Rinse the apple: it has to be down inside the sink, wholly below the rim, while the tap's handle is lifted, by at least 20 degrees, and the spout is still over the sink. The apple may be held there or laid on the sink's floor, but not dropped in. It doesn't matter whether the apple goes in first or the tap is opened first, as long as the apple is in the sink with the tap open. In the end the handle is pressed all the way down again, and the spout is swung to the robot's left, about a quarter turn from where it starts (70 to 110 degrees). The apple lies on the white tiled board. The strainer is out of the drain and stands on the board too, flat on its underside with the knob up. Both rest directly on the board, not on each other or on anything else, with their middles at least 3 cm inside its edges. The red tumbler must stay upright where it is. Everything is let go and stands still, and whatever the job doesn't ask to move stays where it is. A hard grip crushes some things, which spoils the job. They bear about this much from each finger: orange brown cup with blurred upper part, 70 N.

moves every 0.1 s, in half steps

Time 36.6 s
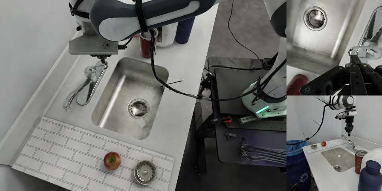C563 R463643359498600501400498497000e584566350

R493554507
R496542502
R500528500
R500528500
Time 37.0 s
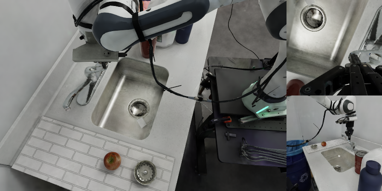C563 R462650359498600501400498497000e582567350

R500522500
R500520500
R500520500
R500520500
R500520500
R500520500
R500520500
R500520500
R500520500
R500520500
R500520500
R500520500
R500520500
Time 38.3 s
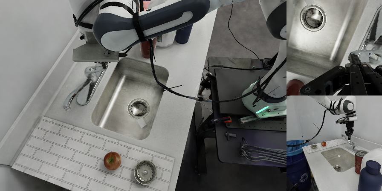C563 R462650359497600501400497497000e583567350

R503490500500500500540
R504460498500500500540
R526422491500500500540
R547400486500500500536
